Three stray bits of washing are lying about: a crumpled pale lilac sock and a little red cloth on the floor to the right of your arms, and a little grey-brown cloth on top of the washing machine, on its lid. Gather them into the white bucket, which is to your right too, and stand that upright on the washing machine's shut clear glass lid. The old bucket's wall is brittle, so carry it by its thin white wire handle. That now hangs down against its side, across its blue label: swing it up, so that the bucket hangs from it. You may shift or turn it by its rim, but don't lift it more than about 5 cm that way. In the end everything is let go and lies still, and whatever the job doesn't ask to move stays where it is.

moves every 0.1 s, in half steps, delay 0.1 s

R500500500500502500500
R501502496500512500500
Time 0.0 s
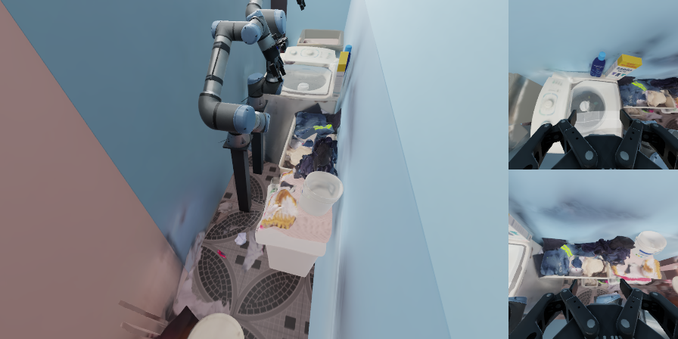C546 R533636547545588485473498404087 L584598728545588486472499404088

R507506491500526502500
R512510484502542502500
R517518477502560502500
R526526468502576502500
R534536455503592504500
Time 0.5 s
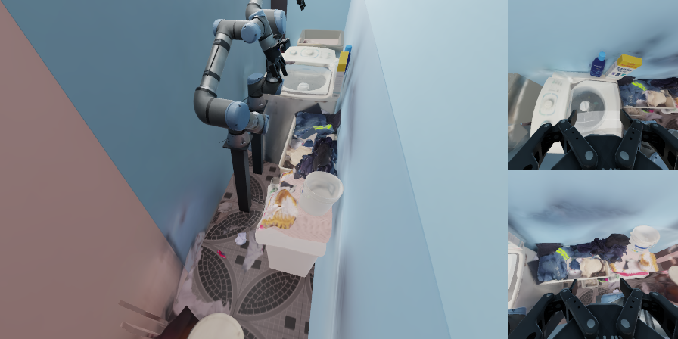C546 R534637545542588479458498409087 L584598728545588486472499404088

R542548439505604503500
R549560422504616501500
R554574401504624501500
R555586379502630500500
R550598357502634500500
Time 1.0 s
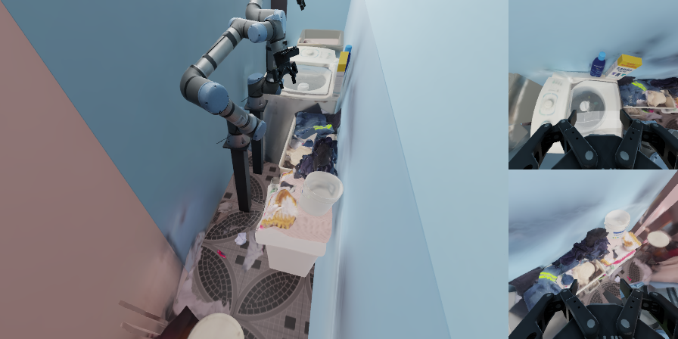C546 R540644536525589462417499444087 L584598728545588486472499404088

R541608338502634500500
R529614324502634500500
R514620314500628500500
R497620312500622500500
R480618317498614500500
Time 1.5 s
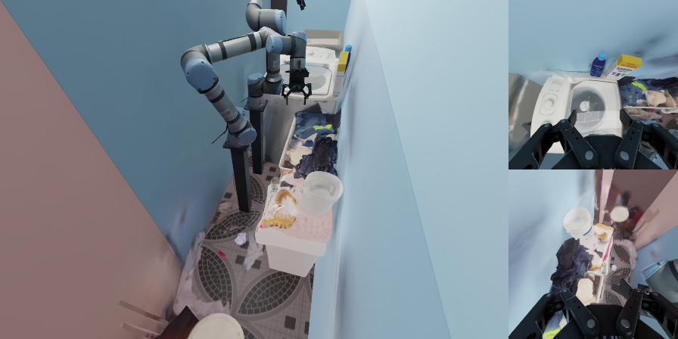C546 R547660512496590456400500509087 L584598728545588486472499404088

R467610329498602500500
R460598350498588500500
R460582376498570500500
R467560410498552500500
R478540443500534502500
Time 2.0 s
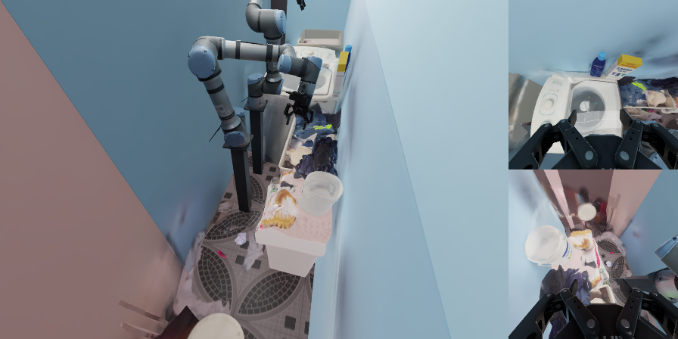C546 R543675488475589463417500556087 L584598728545588486472499404088

R485524468500520502500
R491514483500510502500
R497506492
R499502496
hold
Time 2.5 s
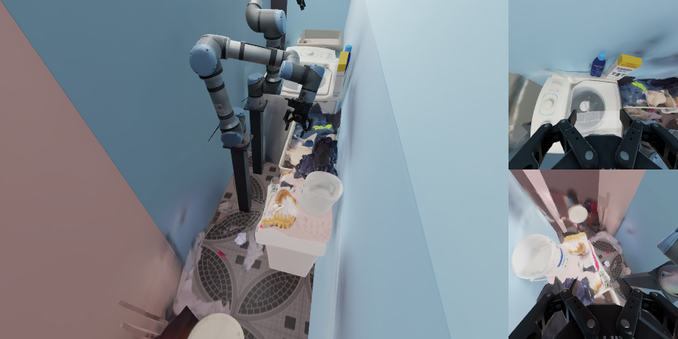C546 R540679483470589466424499565087 L584598728545588486472499404088

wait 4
R499504496500504498500
R496514486500512498500
R489532467499528496500
R478554445501546496500
R464578420501566494500
R447604397501588492500
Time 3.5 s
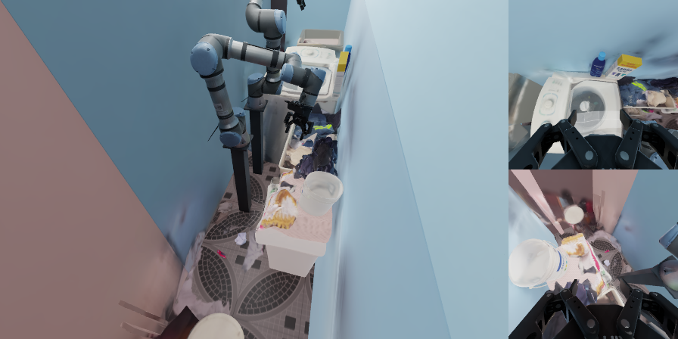C546 R540682479468589469432501573087 L584598728545588486472499404088

R427628375499606492500
R403650358499622492500
R373672347497638492500
R394638380497608494500
R369652377497618496500
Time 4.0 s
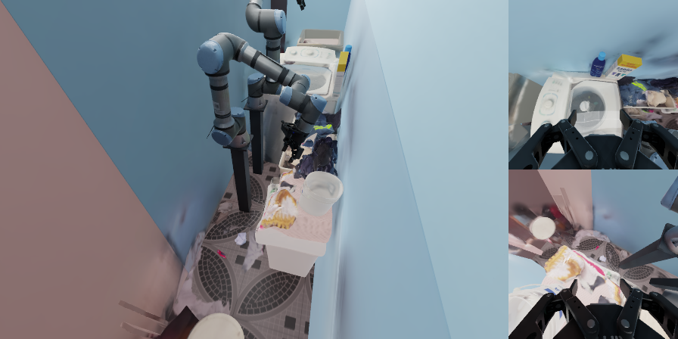C546 R529701460460591489480503598087 L584598728545588486472499404088

R341668379497628496500
R365638406498604498500
R333660405498618500500
R302678413498630502500
R335646435498606502500
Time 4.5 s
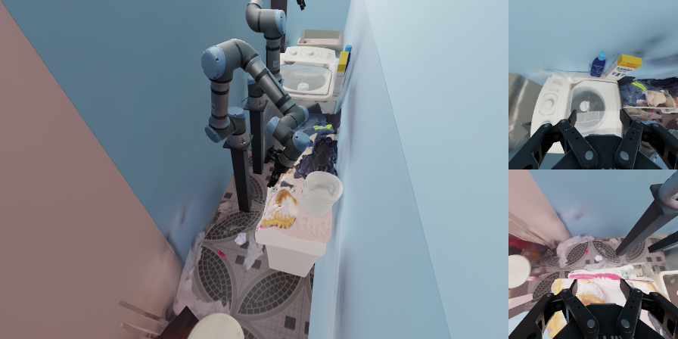C546 R508723443462592512539504592087 L584598728545588486472499404088

R302668444498622502500
R278682459499632504500
R319648476501606504500
R293666493501618506500
R278674516503626508500
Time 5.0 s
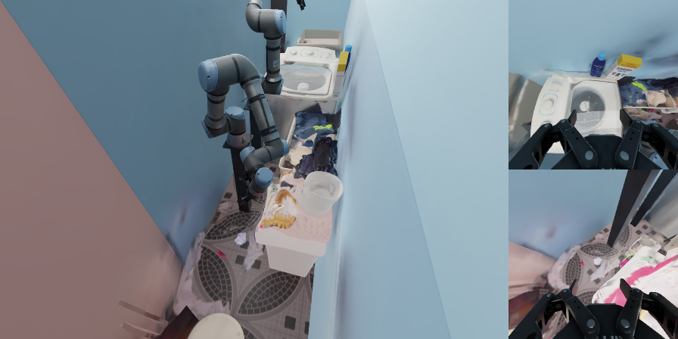C546 R479748434475592531586506551087 L584598728545588486472499404088

R321640520503600506500
R307652538505610507500
R306656558507614507500
R348622552507590505500
R346628567507594505500
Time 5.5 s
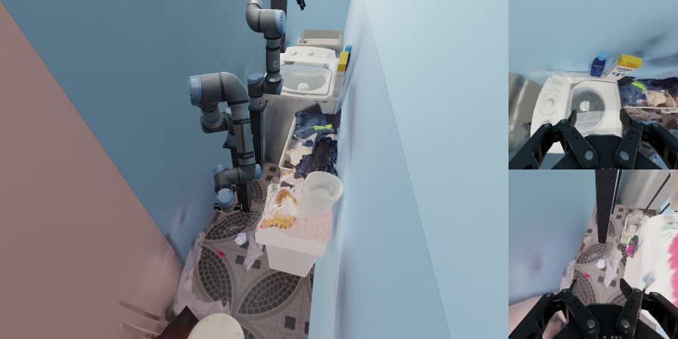C546 R450771437494590542599509496087 L584598728545588486472499404088

R354626578509592505500
R357624585509592507500
R369616590509588505500
R392598580509574505500
R422574564507556503500
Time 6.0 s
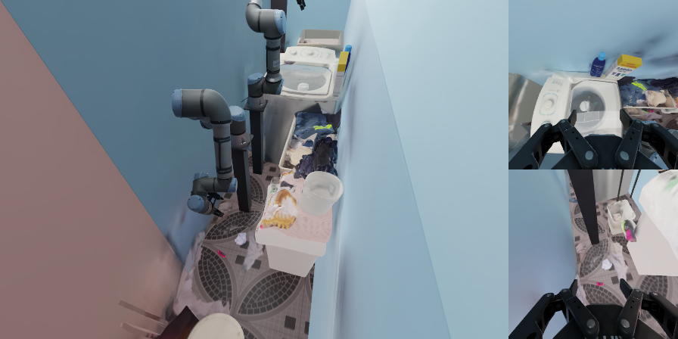C546 R428789448512589544586513451087 L584598728545588486472499404088

R452548543504536501500
R473528526502522502500
R488514514502510500500
R495506509
R499504506
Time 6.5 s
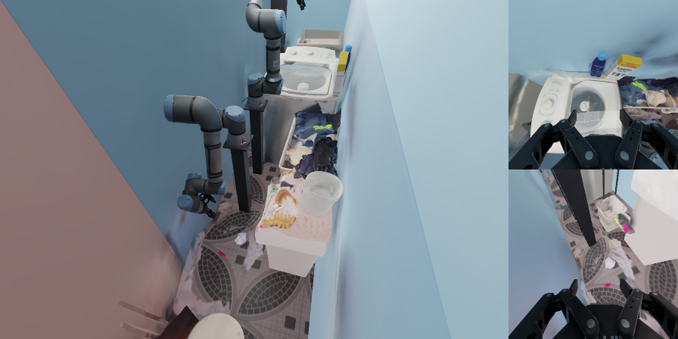C546 R420797454520588543575515435087 L584598728545588486472499404088

R501502504
hold
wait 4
R501508496
R508530483496498503500
R517568467492496503500
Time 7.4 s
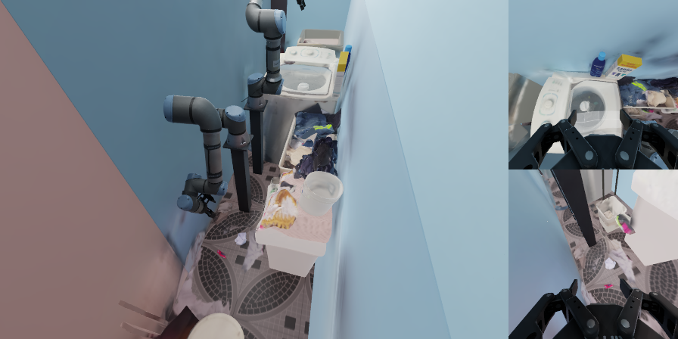C546 R420797455520588544575515435087 L584598728545588486472499404088

R531612449489492506500
R545660435485490506500
R562704428481486507500
R579744432477484507500
R566698450481486507500
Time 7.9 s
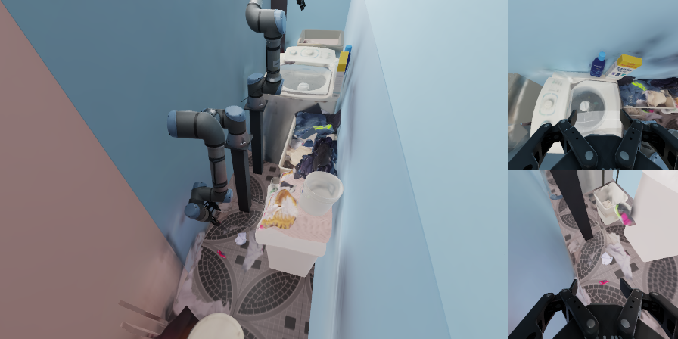C546 R425815447516591539577513437087 L584598728545588486472499404088

R575720463479486507500
R584738482477484505500
R569692490480486505500
R578718509478484503500
R583732532476484503500
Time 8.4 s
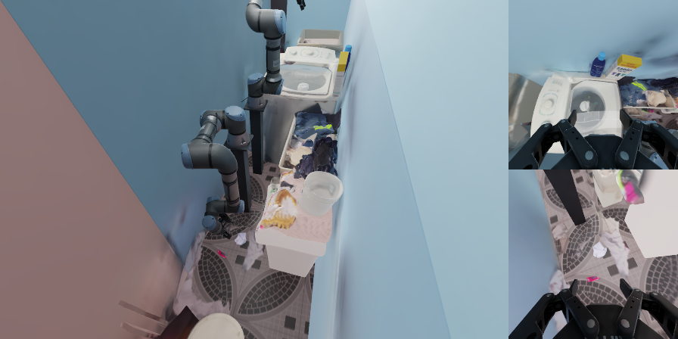C546 R436849441511595530581509443087 L584598728545588486472499404088

R567686531480488503500
R572702554478486503500
R570704577476484501500
R569710601474484500500
R564706620474482500500
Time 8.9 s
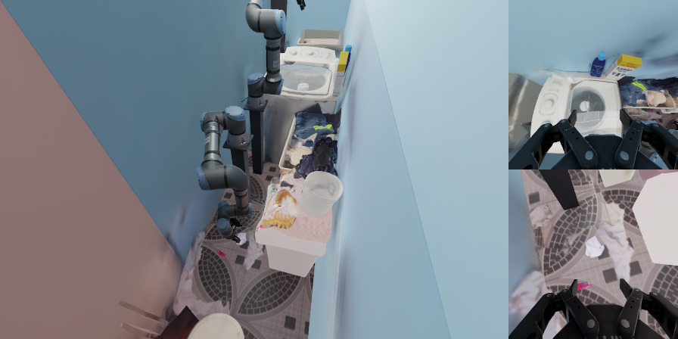C546 R448880447508598520586504448087 L584598728545588486472499404088

R551684630475484497500
R539654628478486499500
R526620613482488499500
R517584587486492498500
R508552557492494499500
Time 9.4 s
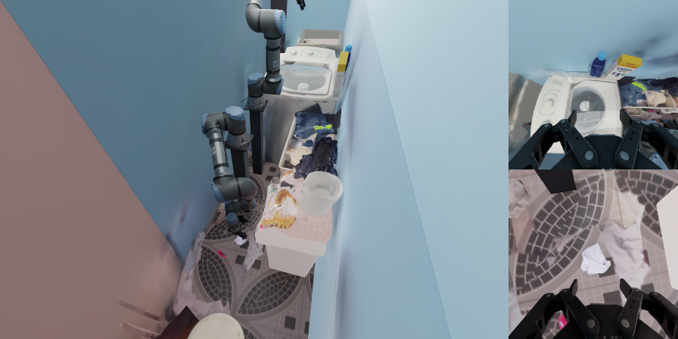C546 R455906465507599508589497455087 L584598728545588486472499404088

R505530534494498499500
R502514516
R501506506
hold
hold
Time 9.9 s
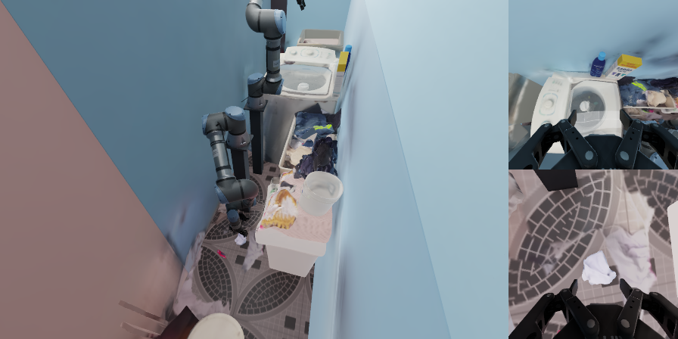C546 R456911471508600505590495457087 L584598728545588486472499404088

hold
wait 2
R500510500500494500500
R502538502500478500500
R503570504498460498500
R503598506497442496500
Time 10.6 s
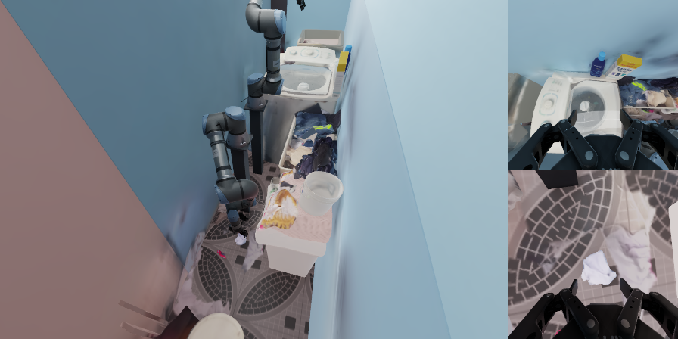C546 R456913471507600505591495460087 L584598728545588486472499404088

R503608508495436497500
R503594508495442497500
R503566508498458498500
R503540506500474498500
R501522504500486500500
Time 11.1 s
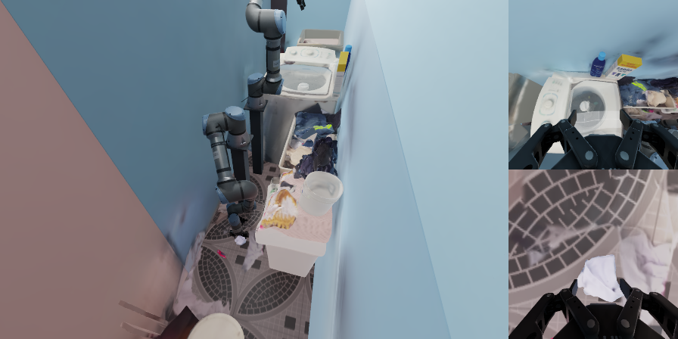C546 R457926471507600505599493486087 L584598728545588486472499404088

R500510502500494500500
R500506502
hold
hold
hold
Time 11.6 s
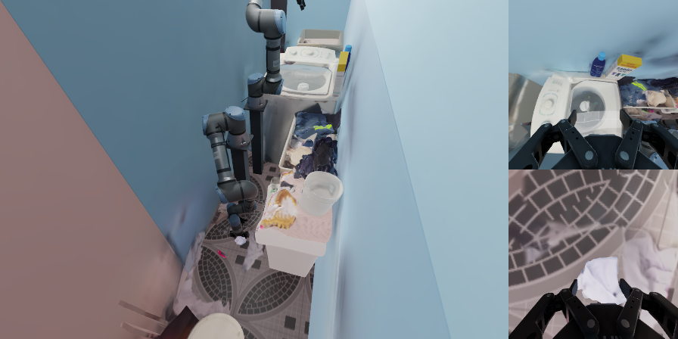C546 R457928472507600505599493491087 L584598728545588486472499404088

hold
hold
R500498500500500500460
R500498500500500500460
R500498500500500500460
hold
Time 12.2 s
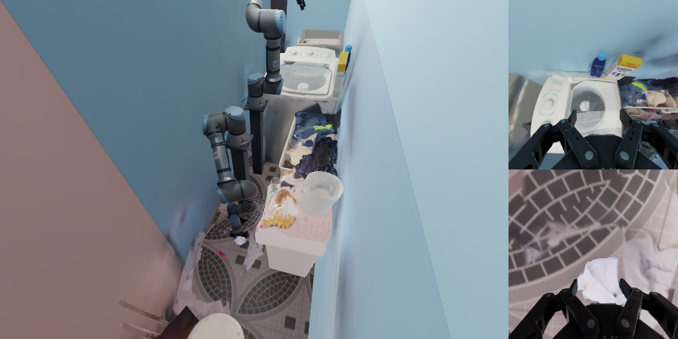C546 R457928472507600505599493491081 L584598728545588486472499404088

R502498498500500500460
R501498496500500500460
R501498496500500500460
R501498496500500500460
R500498498500500500461
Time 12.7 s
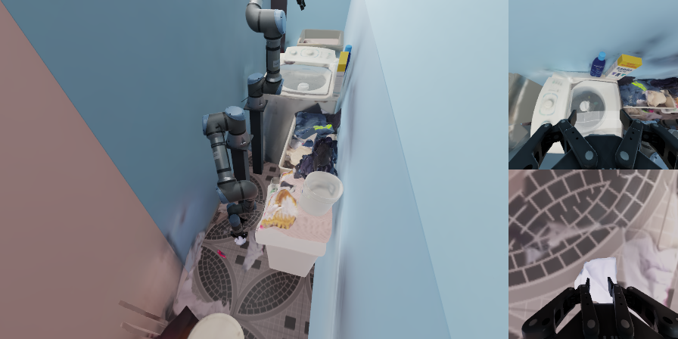C546 R457928472507600505599493491036 L584598728545588486472499404088

R500500500500500500466
R500500502500500500466
R500500502500500500466
R500488502
R498476502
R500464500
R500456498
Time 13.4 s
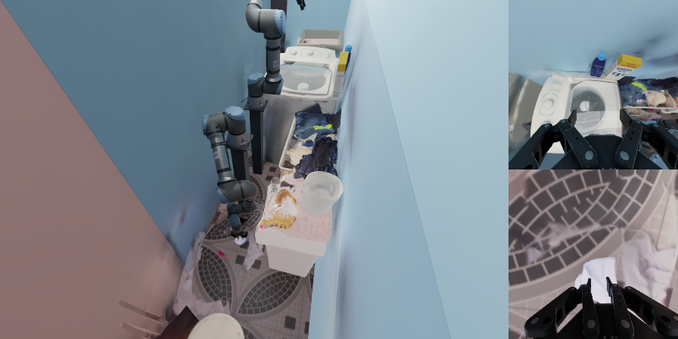C546 R457927472507600505599493491033 L584598728545588486472499404088

R500452498
R500452498
R500454500
R500466500
R500478500
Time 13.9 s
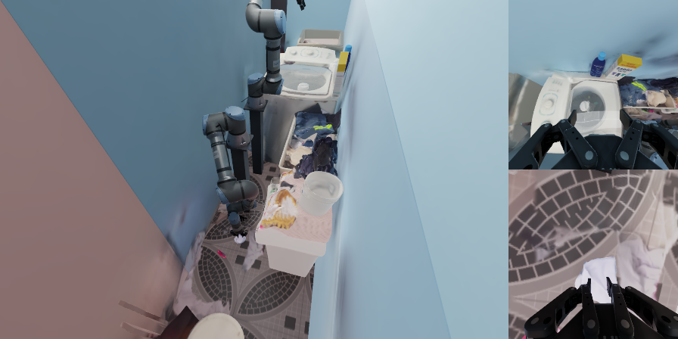C546 R457920472507600505599493491034 L584598728545588486472499404088

R500488500
R500494498
hold
hold
hold
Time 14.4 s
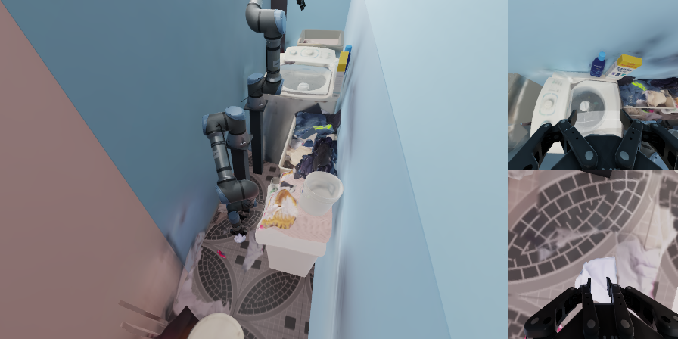C546 R457918472507600505599493491033 L584598728545588486472499404088

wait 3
R501494490
R504478455496500499490
R508452404489500495490
R510416343481500495490
R509372281473500494490
R505388313475500496490
R495350272469500496490
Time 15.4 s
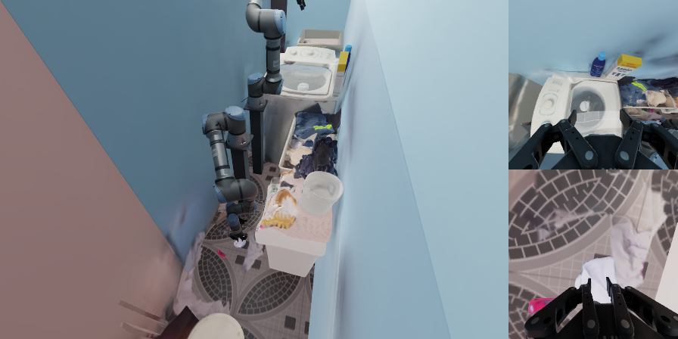C546 R458907451510599497599490491033 L584598728545588486472499404088

R494384331477500497490
R479336285469500496490
R482370335477500497490
R463310285467500499490
R468348335476500499490
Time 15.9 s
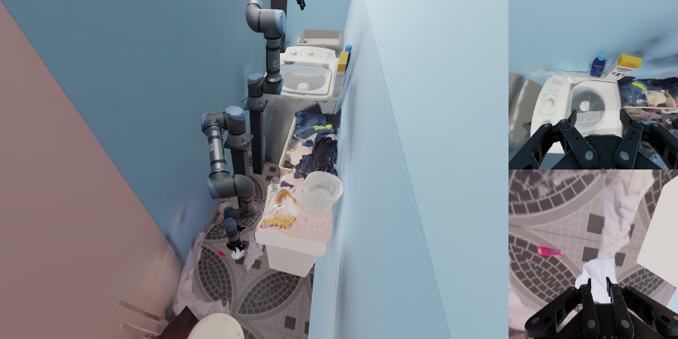C546 R456888425511598484599488493033 L584598728545588486472499404088

R445282288466500501490
R455326339474500502490
R427256300464500503490
R440306349472500502490
R411234319462500505490
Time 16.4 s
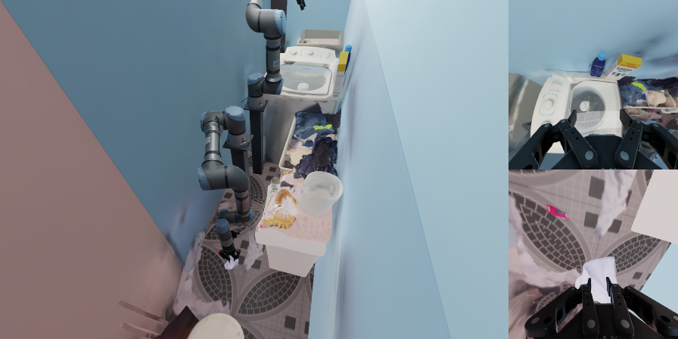C546 R450860397511594469599487495033 L584598728545588486472499404088

R428290365470500504490
R397218345463502507490
R419280384471502506490
R387210375463502509490
R412276410471502508490
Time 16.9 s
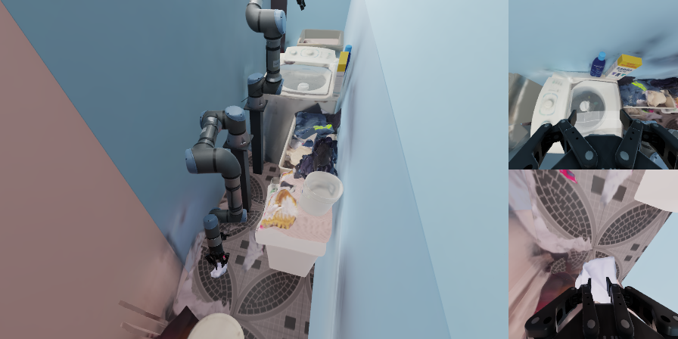C546 R437824374508588453599489497033 L584598728545588486472499404088

R381210406464502513490
R408276434473502510490
R382214436466504513490
R409280457473504510490
R388228466468504515490
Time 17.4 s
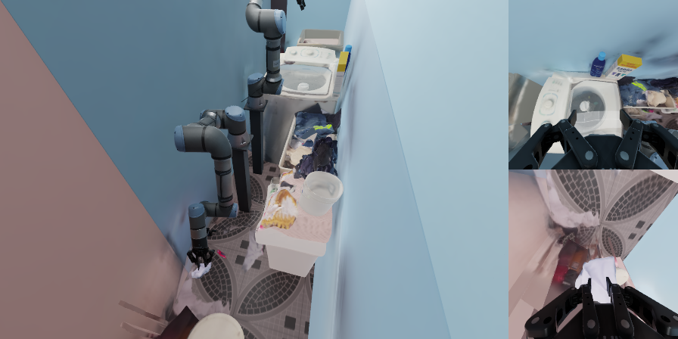C546 R421785361503579438600494497033 L584598728545588486472499404088

R414292478475504512490
R397250489472504514490
R423310497479504511490
R408278507476504514490
R404264520474504516490
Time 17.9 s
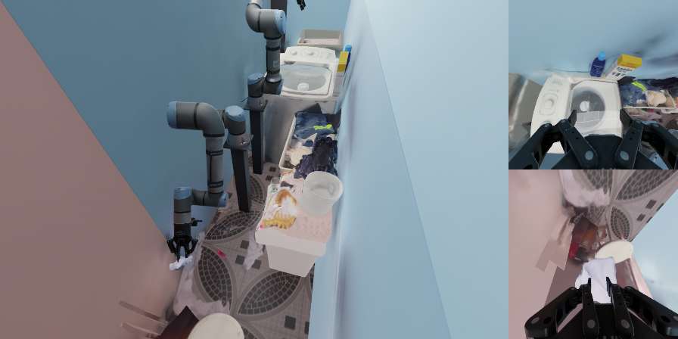C546 R407750357497569428600500495033 L584598728545588486472499404088

R424310519478504513490
R425312527478504513490
R438336529482504513490
R449368526485504510490
R466408519491502507490
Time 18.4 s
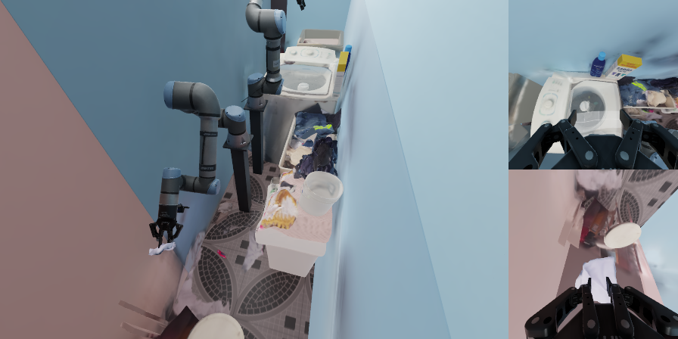C546 R395721360491560420600506493032 L584598728545588486472499404088

R479444511495502505490
R491472507
R496488503
R498494502
hold
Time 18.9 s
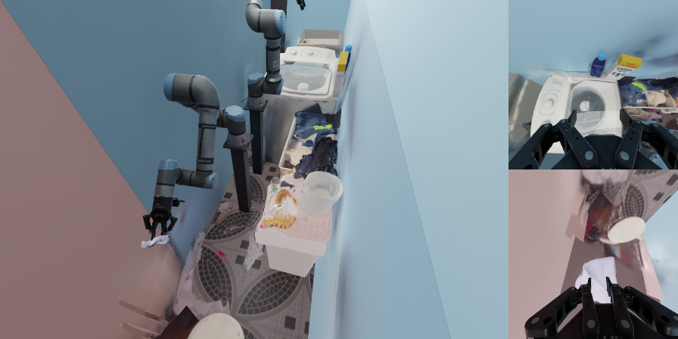C546 R392712362488557419599509492033 L584598728545588486472499404088

hold
R506500497
R525502488504496499490
R553504474508490499490
R591504459512484500490
R631502445518478501490
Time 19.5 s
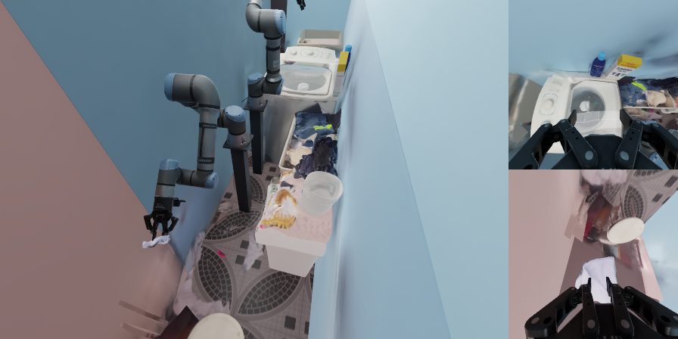C546 R394712361489558419599509493033 L584598728545588486472499404088

R672500435523472503490
R712500431529466504490
R749496434533460505490
R703496451527468504490
R727494461529464506490
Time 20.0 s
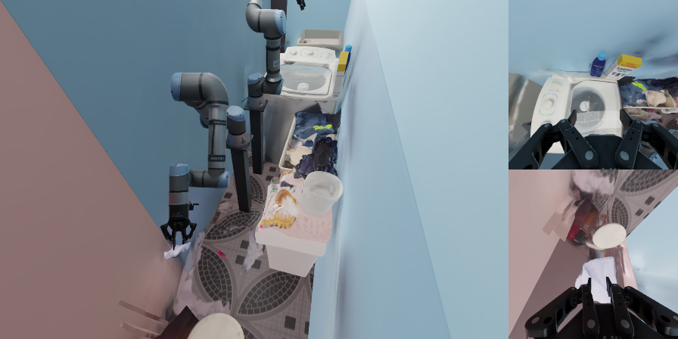C546 R420712352500568427599510509032 L584598728545588486472499404088

R753490474531460508490
R706490482525468506490
R742486495530462510490
R771480514532456514490
R722482514528464510490
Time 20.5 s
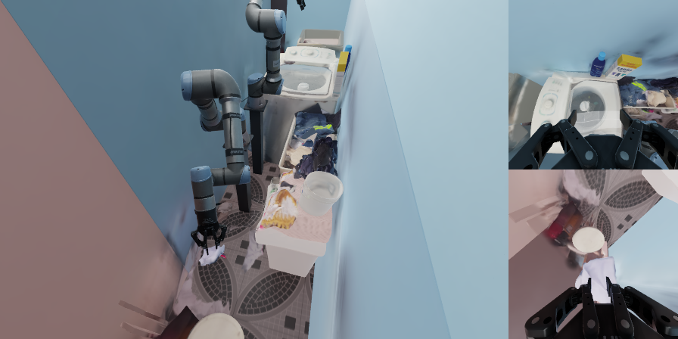C546 R454711348510578439595511529032 L584598728545588486472499404088

R756476536530458514490
R776470561535452517490
R724474555526462514490
R748466579531456518490
R760458606531452520490
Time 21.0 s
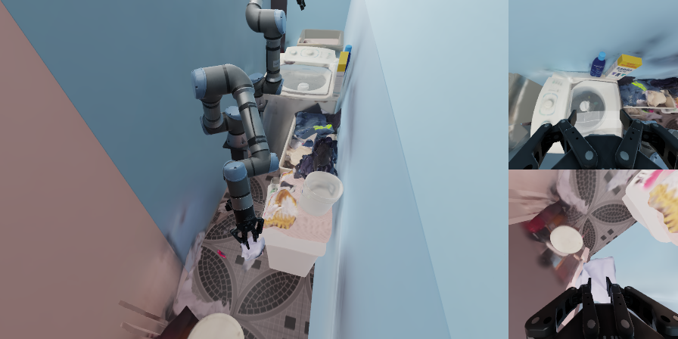C546 R492708353515588455586511550032 L584598728545588486472499404088

R707464591525460517490
R723456617527454520490
R724450641530452524490
R677458618523460519490
R684450641525456523490
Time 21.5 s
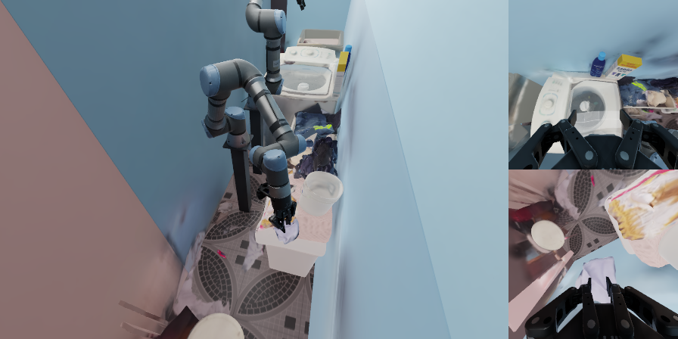C546 R529702371514596474569509572032 L584598728545588486472499404088

R680444658524454525490
R684434680526450527490
R642446647519460521490
R631444653520460523490
R615442655518462524490
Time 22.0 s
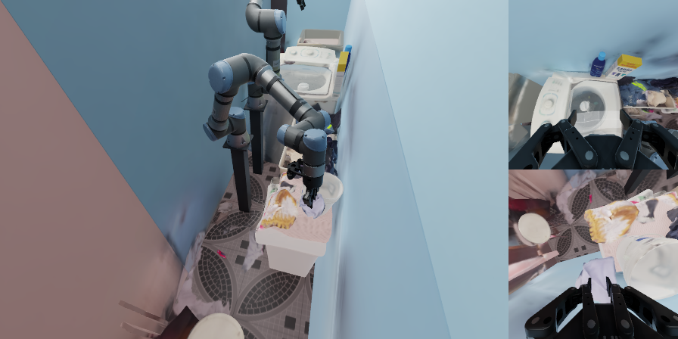C546 R551694392507599487551507585032 L584598728545588486472499404088

R608440658518462524490
R595440656515462522490
R579444640513466520490
R561454616510472517490
R543466587508480513490
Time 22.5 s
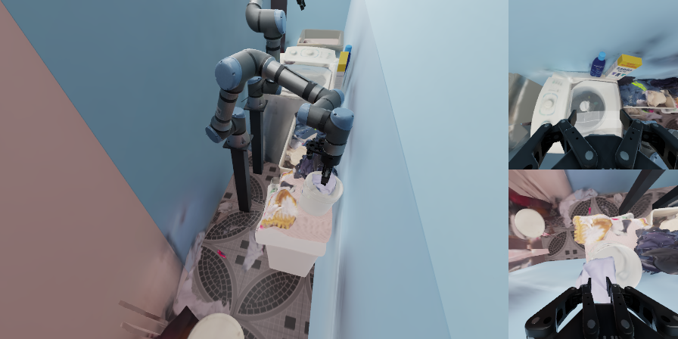C546 R567686415497600496533505594032 L584598728545588486472499404088

R528476557505488507490
R517486532503492504490
R510492517
R505496507
R505498503
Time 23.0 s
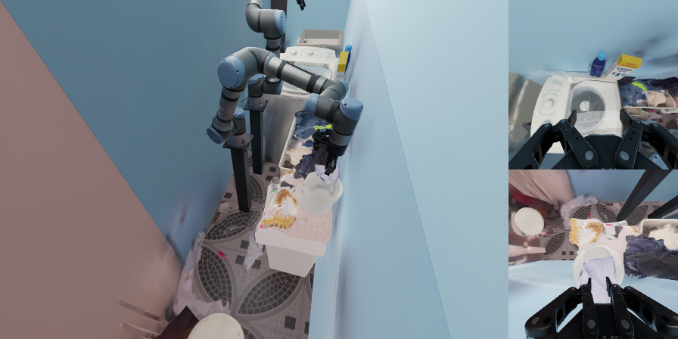C546 R570683423493600499527503596032 L584598728545588486472499404088

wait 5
R501524496
R503584492
R500666488
R490746489
R487714494
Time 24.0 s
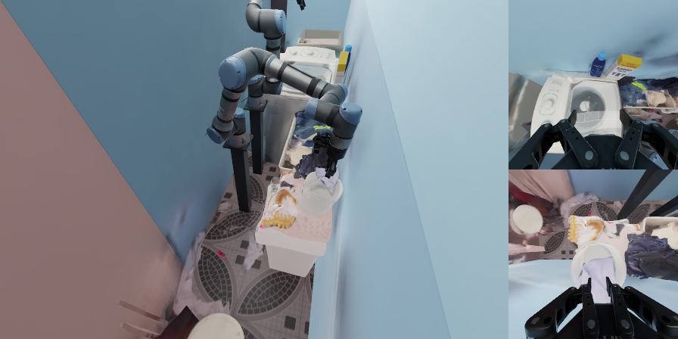C546 R572690423493600498526503597033 L584598728545588486472499404088

R472738502
R461728512
R460700516
R466646513
R475594512
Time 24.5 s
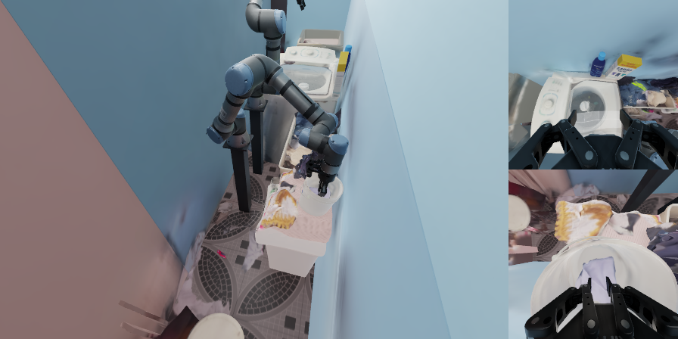C546 R569724423493600498526503597033 L584598728545588486472499404088

R483552507
R490528503
R492516503
R494510501
R496506501
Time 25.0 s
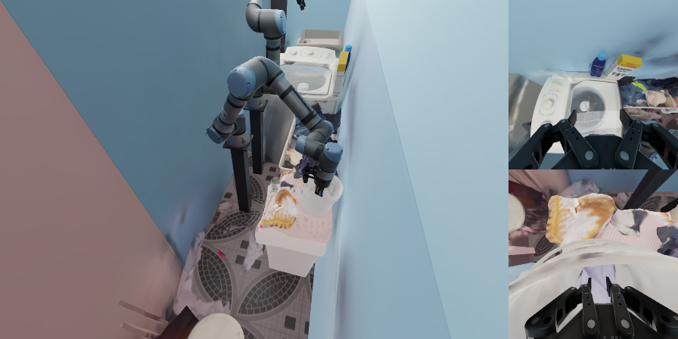C546 R566732424493600498526503596033 L584598728545588486472499404088

R496504501
hold
hold
hold
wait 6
R502498500500500500526
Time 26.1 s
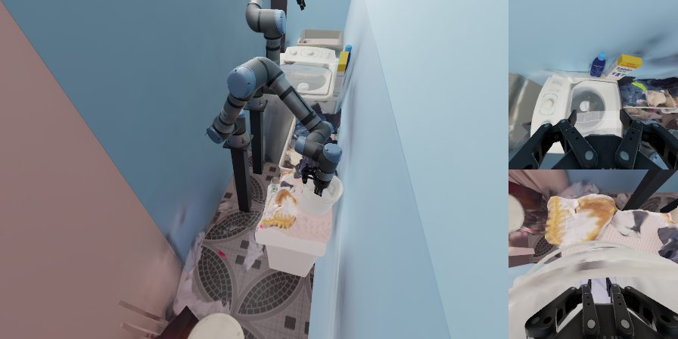C546 R566733424493600499526503596032 L584598728545588486472499404088

R502496500500500500526
R502496500500500500526
R502498500500500500526
R502498500500500500521
R502498500500500500505
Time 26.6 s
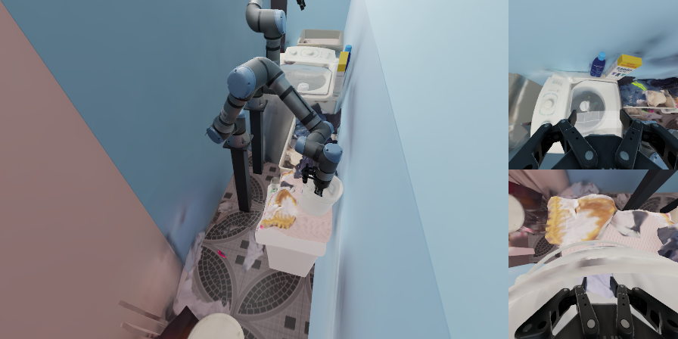C546 R566733424492600499526503596055 L584598728545588486472499404088

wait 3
R504478497
R516422496
R525346494
R530278500
R525246506
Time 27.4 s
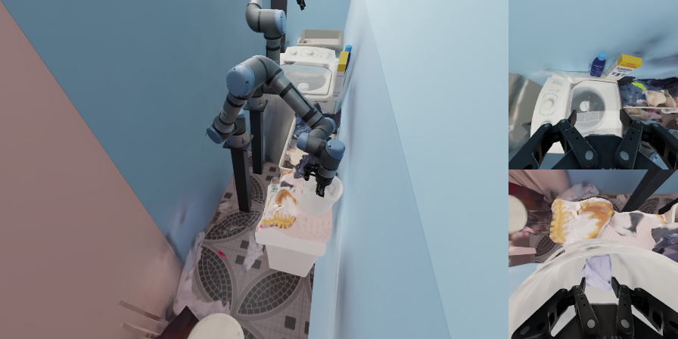C546 R568725423492600499526503596058 L584598728545588486472499404088

R515294508
R506332511
R501394510
R499436506
R501466504
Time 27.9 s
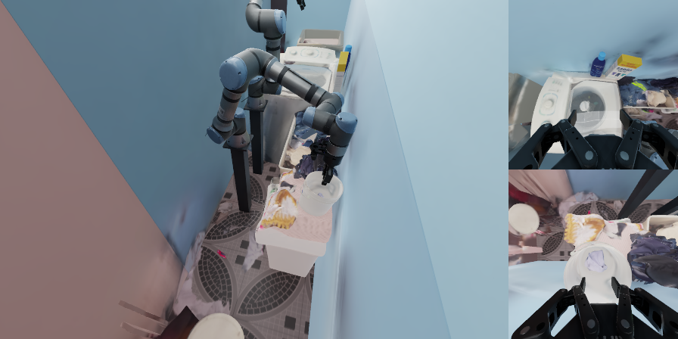C546 R570696424492600499526503596058 L584598728545588486472499404088

R500484502
R500494500
hold
R500506500
R500508500
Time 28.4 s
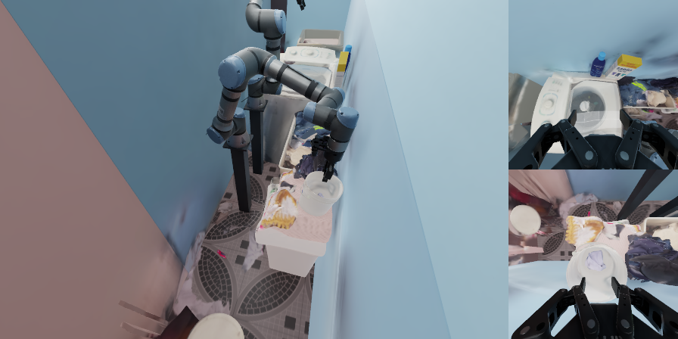C546 R570692425493600499526503596058 L584598728545588486472499404088

R500508500
R500508500
R500506500
R500504500
hold
hold
